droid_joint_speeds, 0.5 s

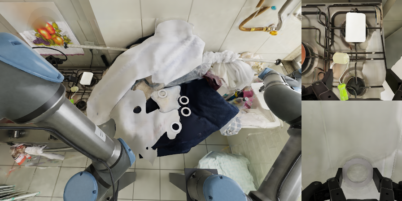R joints -128 -165 -43 -53 98 138, 644 -873 6, 21 1 -98, -6 100 -1, 55. L joints -43 -114 -112 -29 74 45, 564 544 210, 37 0 -93, -1 -100 0, 88. Camera 68 -1 901, 47 2 -88, 2 -100 -1

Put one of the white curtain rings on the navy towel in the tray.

[0.00, 0.00, 0.00, 0.00, 0.00, 0.00, 0.13, 0.00, 0.00, 0.00, 0.00, 0.00, 0.00, 0.00]
